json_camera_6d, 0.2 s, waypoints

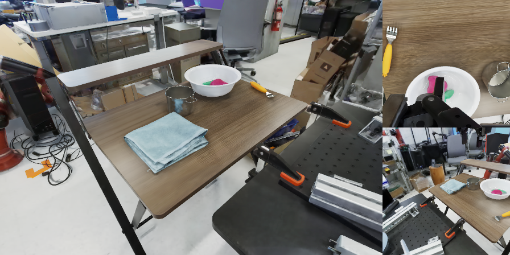R 203 -326 469, -15 80 58, -78 26 -57, 74. Camera 372, -2 -81 -59
{"arm": {"position": [0.203, -0.326, 0.469], "rotation": [0.609, 0.535, -0.585, -0.778, 0.261, -0.572], "gripper": 0.074}}

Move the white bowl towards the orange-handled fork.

{"arm": {"position": [0.198, -0.327, 0.513], "rotation": [0.603, 0.535, -0.591, -0.775, 0.217, -0.594], "gripper": 0.074}}
